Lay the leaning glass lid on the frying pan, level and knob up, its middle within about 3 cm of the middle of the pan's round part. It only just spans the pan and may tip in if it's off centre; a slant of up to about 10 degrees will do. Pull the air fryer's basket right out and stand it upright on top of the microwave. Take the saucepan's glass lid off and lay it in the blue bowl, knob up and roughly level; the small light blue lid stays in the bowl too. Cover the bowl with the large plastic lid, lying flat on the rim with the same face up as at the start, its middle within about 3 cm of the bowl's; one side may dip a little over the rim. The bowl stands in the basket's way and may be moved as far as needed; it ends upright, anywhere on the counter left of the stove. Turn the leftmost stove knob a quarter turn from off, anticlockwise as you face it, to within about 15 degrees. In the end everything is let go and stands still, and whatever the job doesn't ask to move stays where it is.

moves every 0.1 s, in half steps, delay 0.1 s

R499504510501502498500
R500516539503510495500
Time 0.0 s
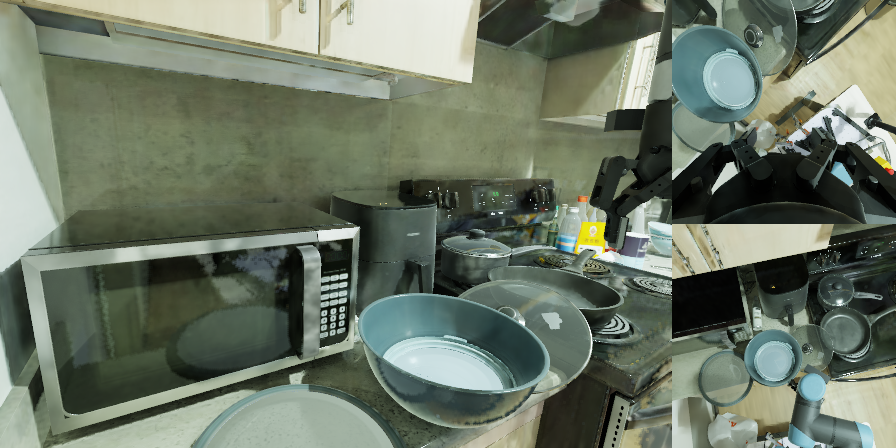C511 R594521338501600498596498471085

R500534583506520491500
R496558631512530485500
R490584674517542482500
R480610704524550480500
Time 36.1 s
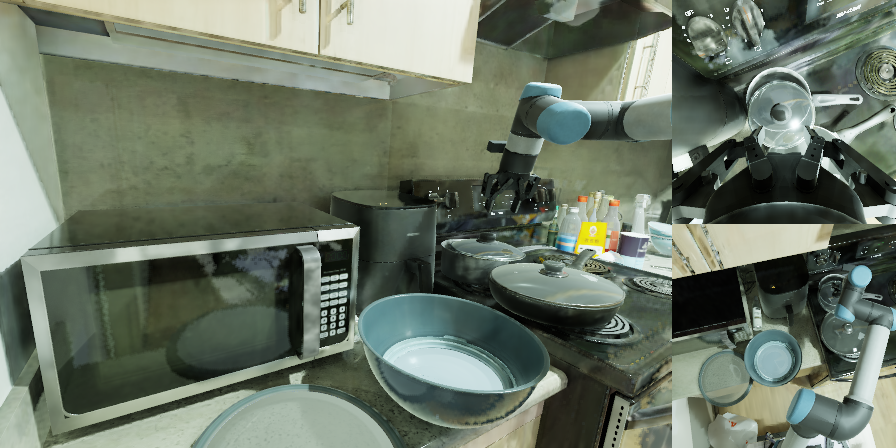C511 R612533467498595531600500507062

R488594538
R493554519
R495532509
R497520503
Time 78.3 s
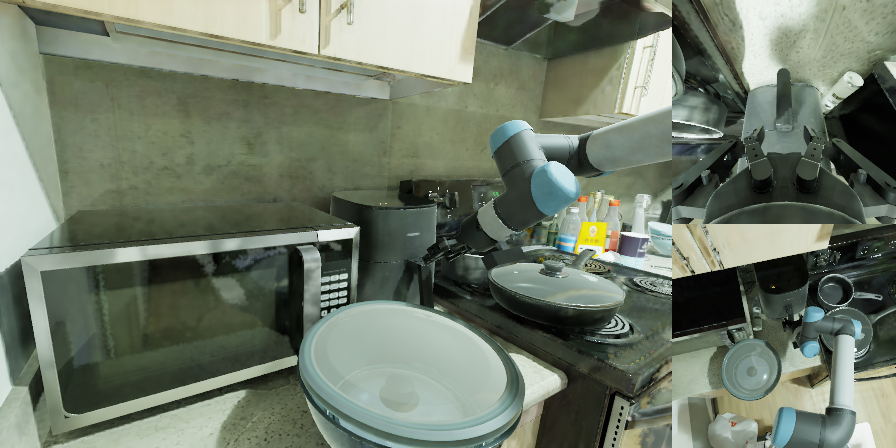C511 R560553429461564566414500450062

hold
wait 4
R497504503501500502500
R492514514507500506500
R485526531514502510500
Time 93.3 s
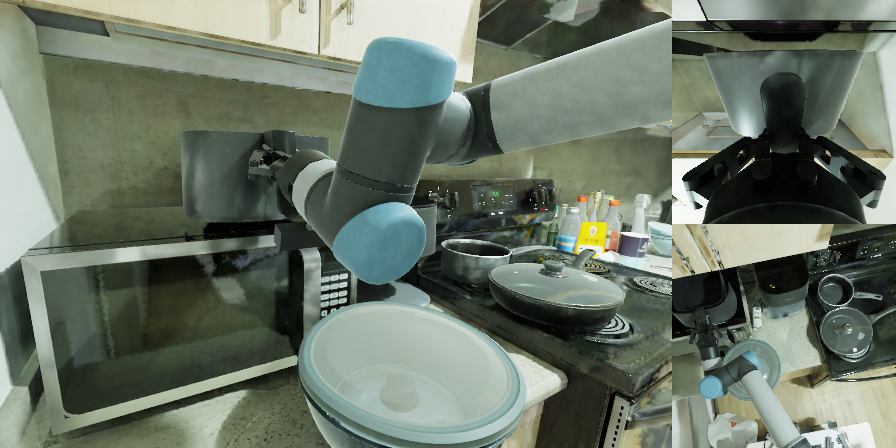C511 R478496382455474585411500453032

R502516501
R502510501
R502506501
hold
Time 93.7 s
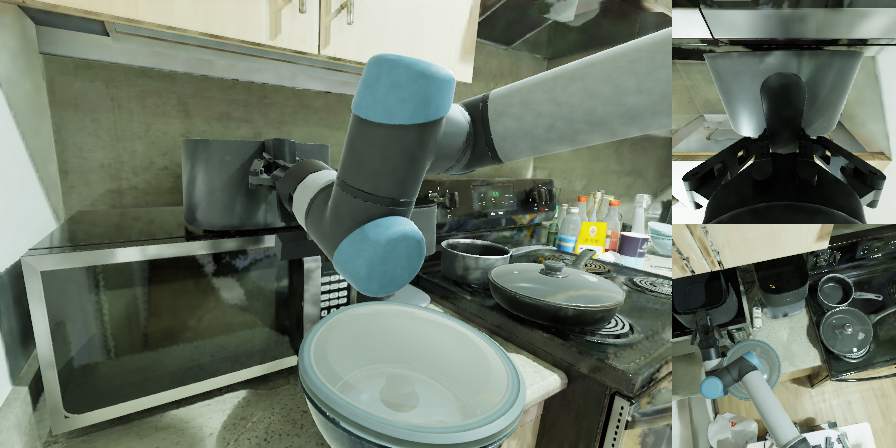C511 R478499382455474586411500453032

hold
hold
hold
R500498500500500500528
R500498500500500500528
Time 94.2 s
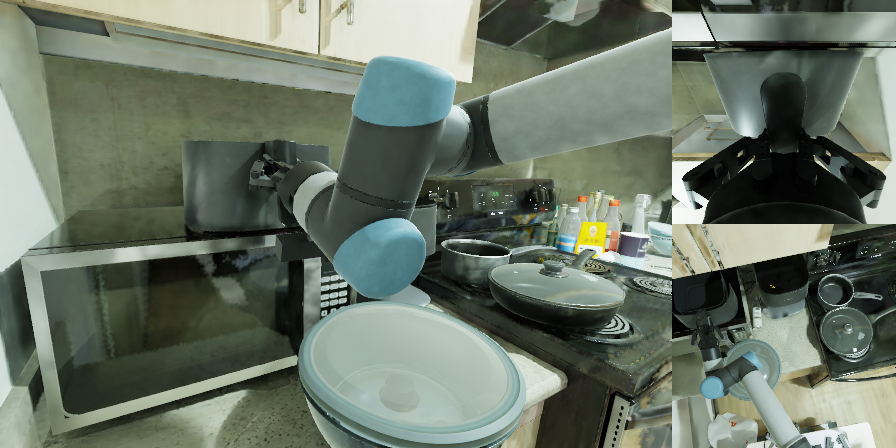C511 R478499382455475586411500454032

R500498500500500500528
R500498500500500500528
R500498500500500500521
R500500500500500500506
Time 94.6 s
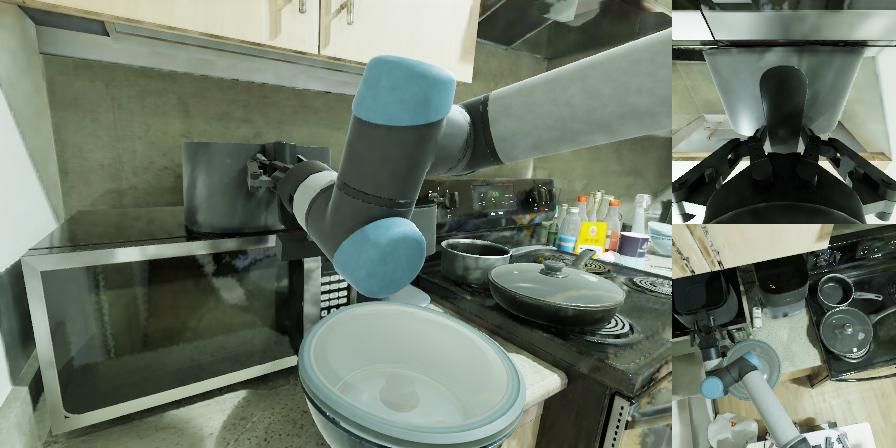C511 R478499382455474586411500454057

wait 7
R508482486
R517462469
R529434448
R536412427
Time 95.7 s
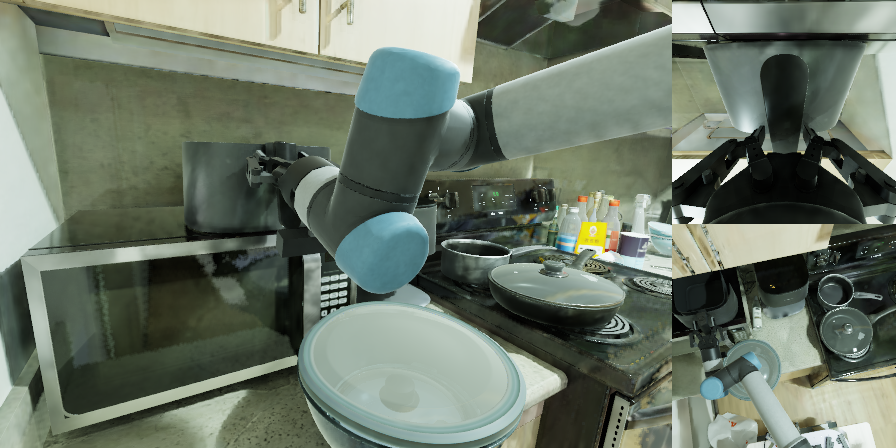C511 R479497381455474586411500454060

R544396414
R546386405
R537412425
R527438447
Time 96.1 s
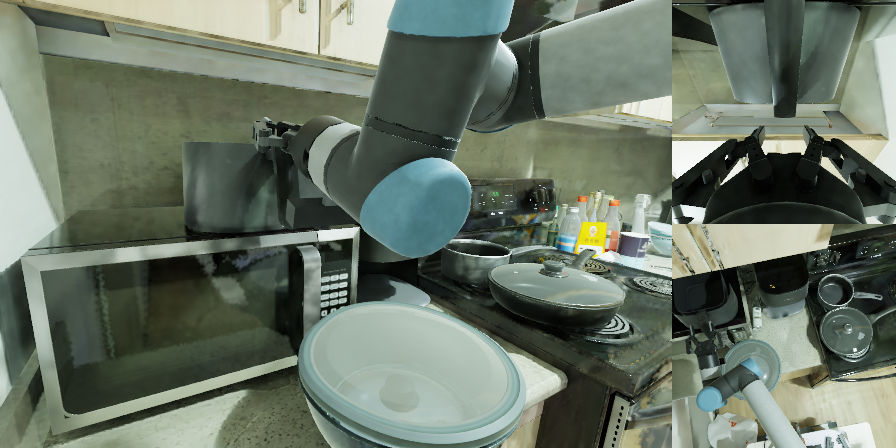C511 R484485372455474586411500454060

R515464469
R507482483
R503490490
R500494494
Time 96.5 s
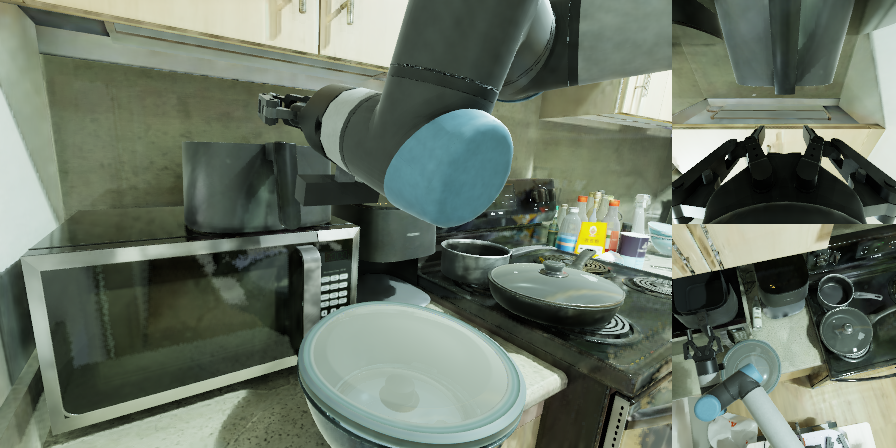C511 R486479367455474586411500454060

R499496496
hold
hold
hold
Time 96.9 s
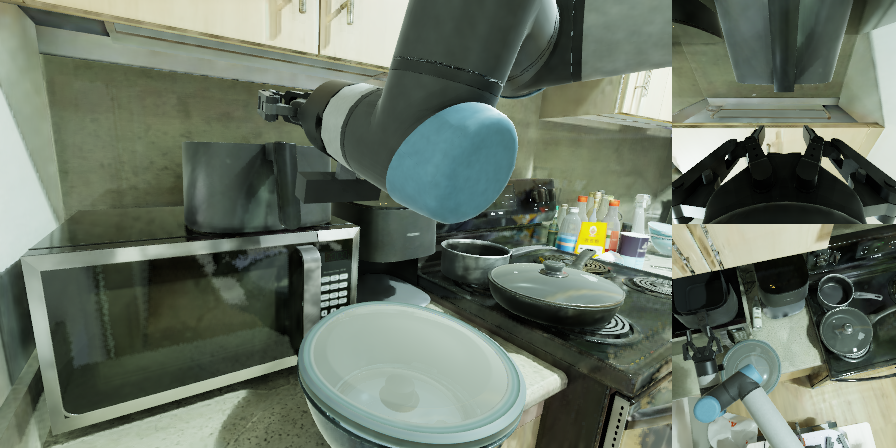C511 R486479366455474586411500454060

hold
hold
hold
hold
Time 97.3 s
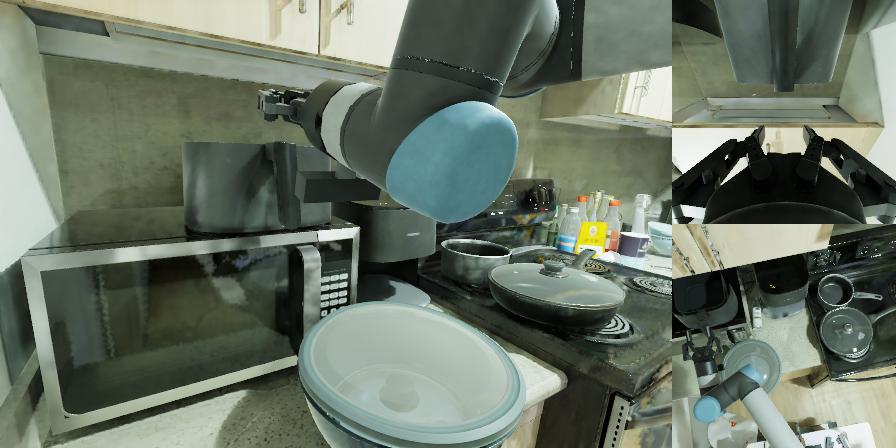C511 R486479366455474586411500454060

hold
hold
hold
hold
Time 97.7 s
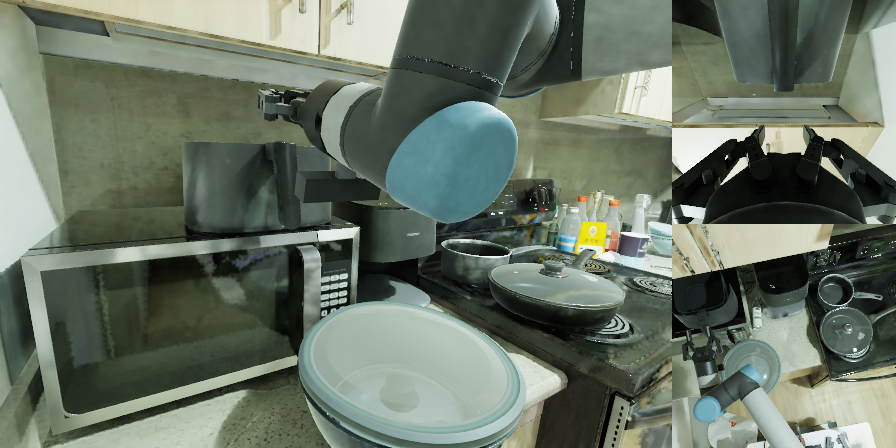C511 R486479366455474586411500454060

hold
hold
hold
hold
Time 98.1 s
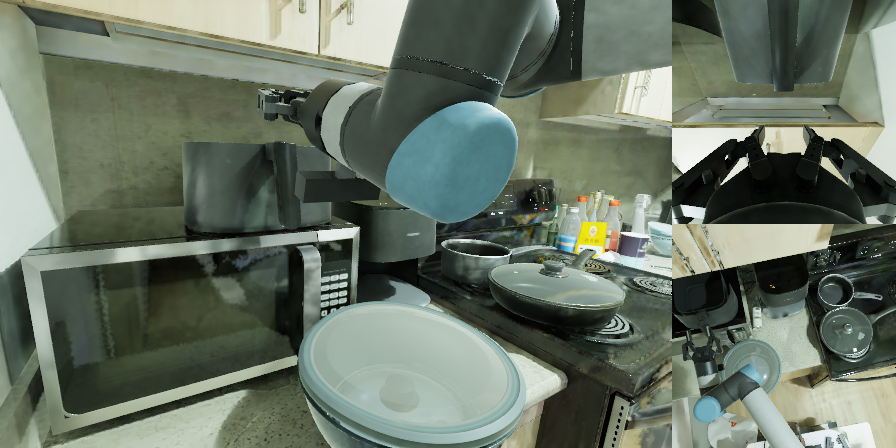C511 R486479366455474586411500454060

done
